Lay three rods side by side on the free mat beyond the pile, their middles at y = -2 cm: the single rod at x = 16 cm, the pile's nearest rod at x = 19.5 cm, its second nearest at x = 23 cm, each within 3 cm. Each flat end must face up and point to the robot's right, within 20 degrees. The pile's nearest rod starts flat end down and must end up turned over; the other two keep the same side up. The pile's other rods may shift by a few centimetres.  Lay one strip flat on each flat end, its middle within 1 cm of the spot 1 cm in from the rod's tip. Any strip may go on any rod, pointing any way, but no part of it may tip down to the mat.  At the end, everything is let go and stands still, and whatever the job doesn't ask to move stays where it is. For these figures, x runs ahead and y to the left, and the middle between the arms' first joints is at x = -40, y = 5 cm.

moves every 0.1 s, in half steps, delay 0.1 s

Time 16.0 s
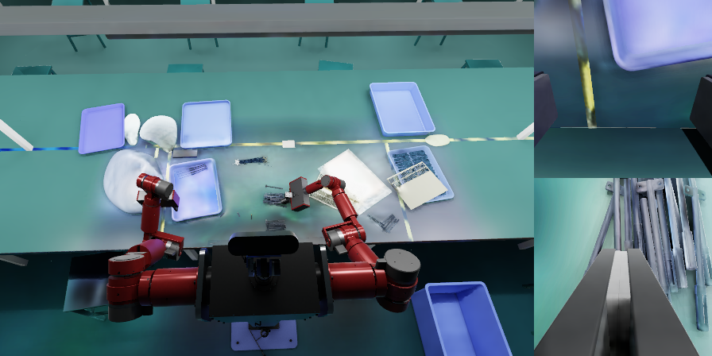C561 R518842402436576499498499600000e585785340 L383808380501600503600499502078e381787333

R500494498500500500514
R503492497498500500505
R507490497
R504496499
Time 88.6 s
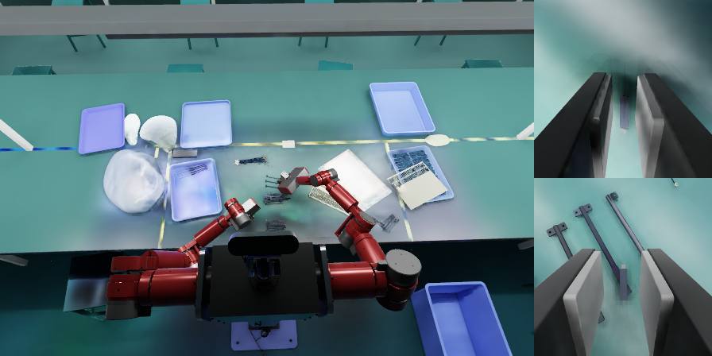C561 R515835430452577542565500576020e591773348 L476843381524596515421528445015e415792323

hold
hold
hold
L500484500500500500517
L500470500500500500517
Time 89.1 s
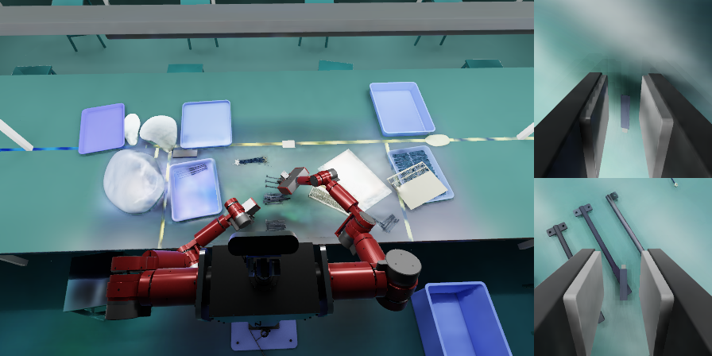C561 R515835430452577542565500576020e591773348 L476842381523596515421528445023e415792323

L475458501498504502505
L451452501493506505500
R492488490 L423452505488510508500
R484476478 L405450505486514509500
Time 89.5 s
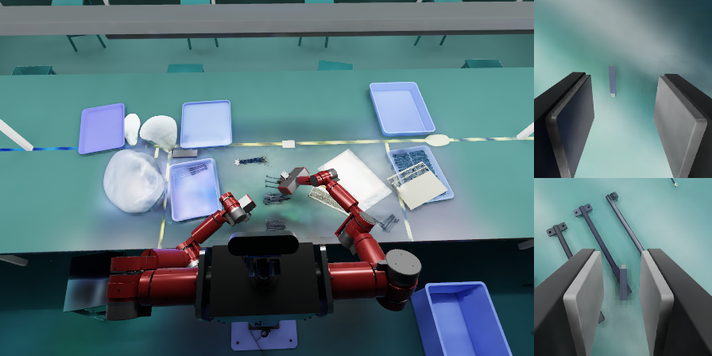C561 R515835430452577542565500576020e591773348 L468833381521597510418523447035e413791326

R460484450497504497514 L398450508486514509500
R435496424492506492514 L398450508485514511500
R420502412490504490500 L398450508485514511500e450468548
R414504409492506490500e431508486 L398450508486514509500e446466547
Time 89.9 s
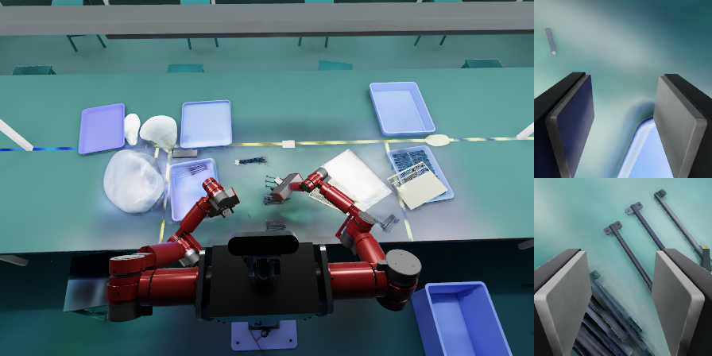C561 R506833417456581539568501573034e589773348 L447823381514599495411511455035e406786335

R413504406492506490500e419510477 L408458510488512509500
R406504401488506491500 L424464507490510508500
R411504406490506490500 L450476505493506505500
R412502408492506490500 L470486504495502503500
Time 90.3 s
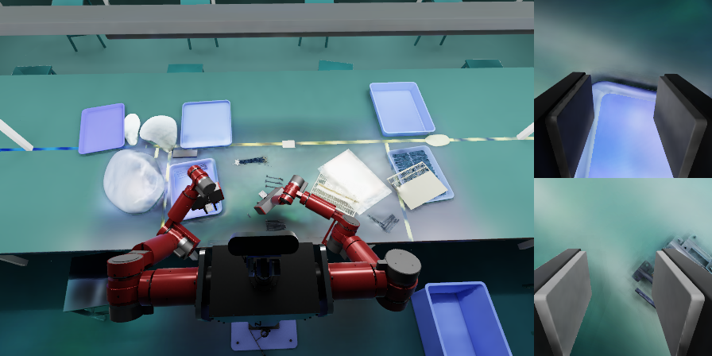C561 R489835398466587535573501568034e573773345 L430815381507599485407501463035e398780342

R429508424492504492500 L485492501
R445514442493502494500 L496498501
R472522471e465504476
R488528489
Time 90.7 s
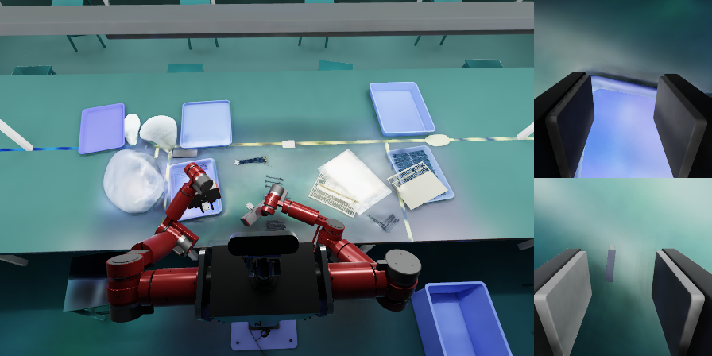C561 R476837385472591532575500566034e559770340 L427814382506598483407500463035e396779343

R497518493
R500504498
hold
hold
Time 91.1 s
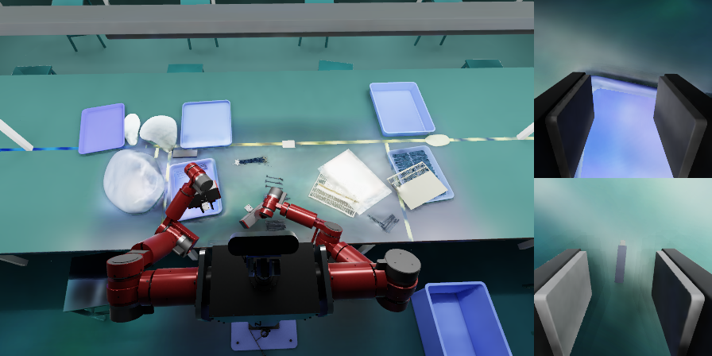C561 R475840384472591532575500566034e557771338 L427814382506598483407500463035e396779343

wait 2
R492502506500504500475
R487504513500510500475
R482504516500512500489
R479506520502514500500
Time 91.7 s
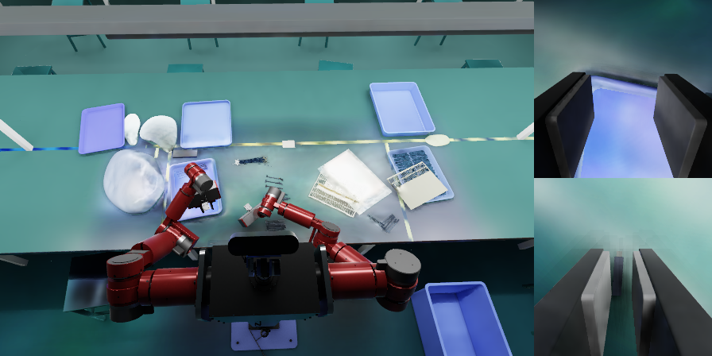C561 R474841386474591533578500562010e554769337 L427814382506598483407500463035e396779343

R485506511500510500500
R493506503
R498504500
R500502498
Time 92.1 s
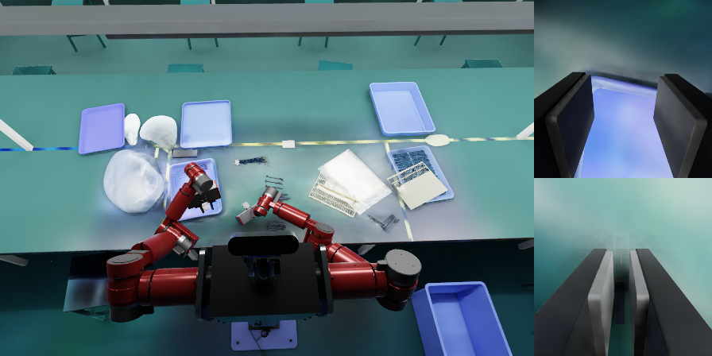C561 R472843388476591534582500558008e548766335 L427814382506598483407500463035e396779343

R500502498
R502502498
R503502497
R502504498
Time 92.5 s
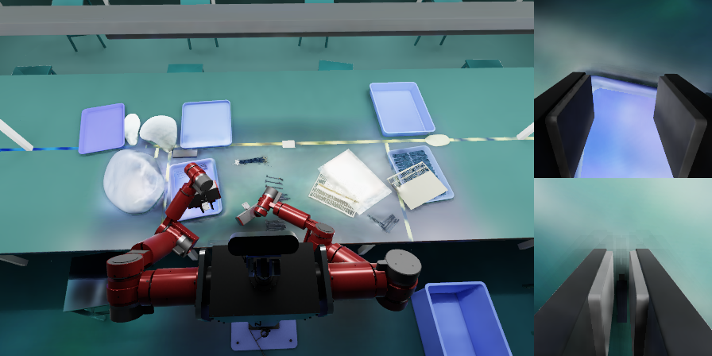C561 R472843388476591534582500558008e548766335 L427814382506598483407500463035e396779343

hold
hold
hold
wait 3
R500500498500500500495
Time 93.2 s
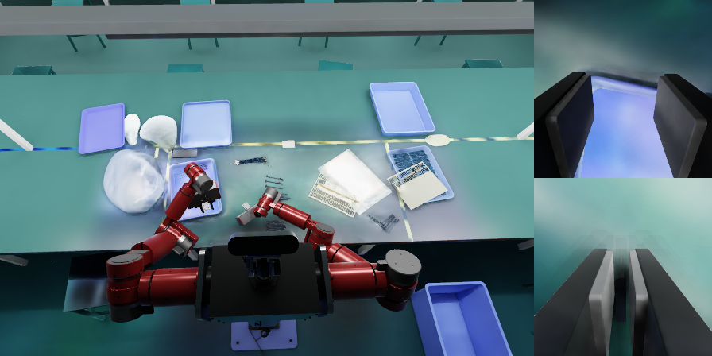C561 R472843388475591534582500558008e548766335 L427814382506598483407500463035e396779343

R500500498500500500495
hold
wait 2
R500500500500500500509
hold
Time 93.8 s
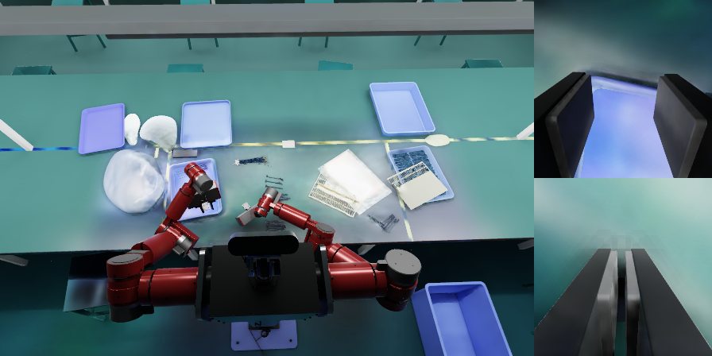C561 R472843388475591534582500558004e548766335 L427814382506598483407500463035e396779343

hold
hold
R502488500505500503500
R503474503509498506500
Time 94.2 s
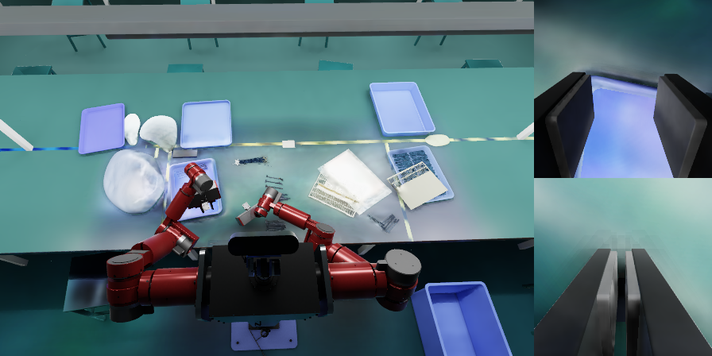C561 R472842388475590535582500558004e550767335 L427814382506598483407500463035e396779343

R524472520510494509500
R541472534512494509500
R554480543510494509500
R556484543508492508500
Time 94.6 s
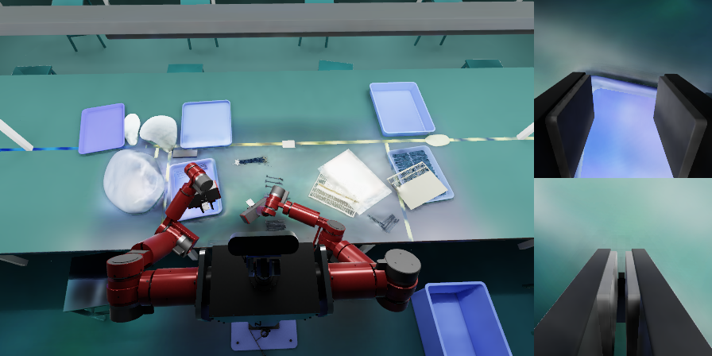C561 R477836392468585541579500561004e562772340 L427814382506598483407500463035e396779343

R561494549505490503500
R564500553502490500500
R563502555502490500500
R563502555500490500500
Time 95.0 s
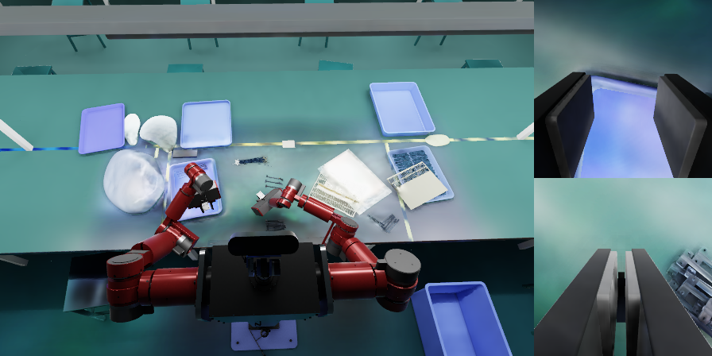C561 R489835402462583541573500568004e575775344 L427814382506598483407500463035e396779343

R566504554500490500500
R564502553500490500500
R553504545500492500500
R543502536
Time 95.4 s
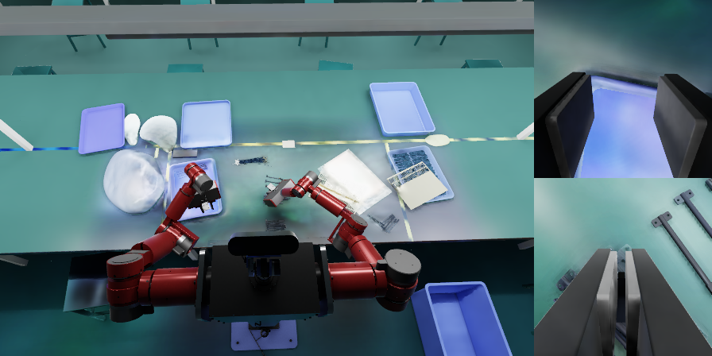C561 R501836413459583538567500574004e584775347 L427814382506598483407500463035e396779343

R537504529500498500500
R531506526
R527506525e500504498
R527506525500498500500e498504498
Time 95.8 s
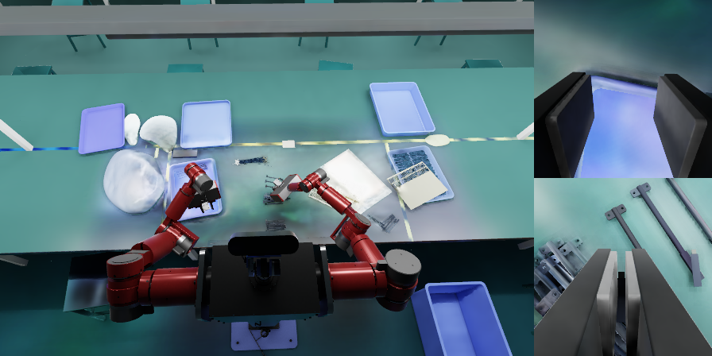C561 R509837420458583537566500575004e587774347 L427814382506598483407500463035e396779343

R520506519
R519504515
R508500508
R503500503
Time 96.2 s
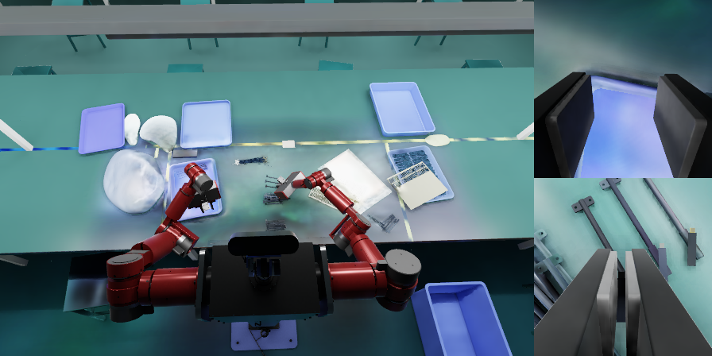C561 R513838423458583537565500576004e587775347 L427814382506598483407500463035e396779343

hold
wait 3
R501506504
R502512509
R499512506
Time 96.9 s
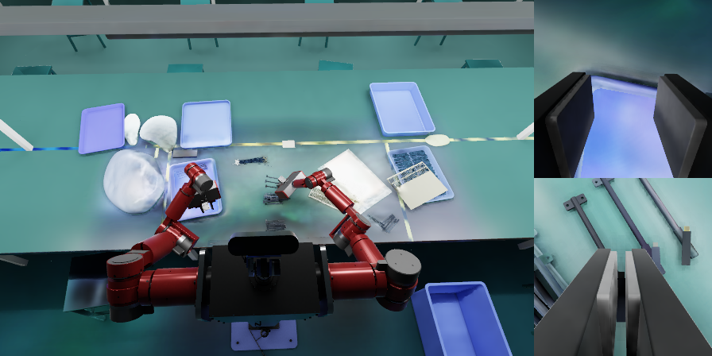C561 R514839424458583537565500576004e587774347 L427814382506598483407500463035e396779343

R499510504
R500508502
R498506500
hold
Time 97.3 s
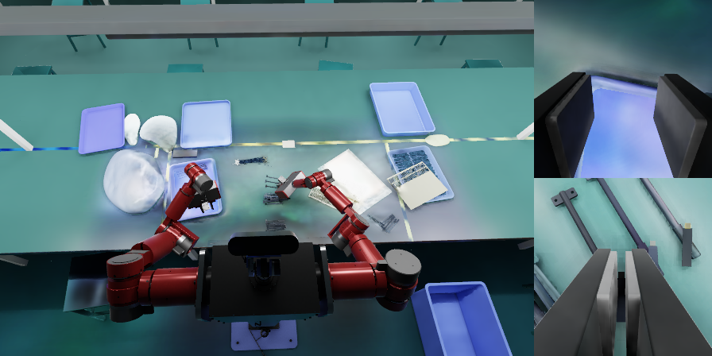C561 R514841425458583537565500576004e585774347 L427814382506598483407500463035e396779343

hold
hold
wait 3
R500500500500500500514
R500500500500500500511
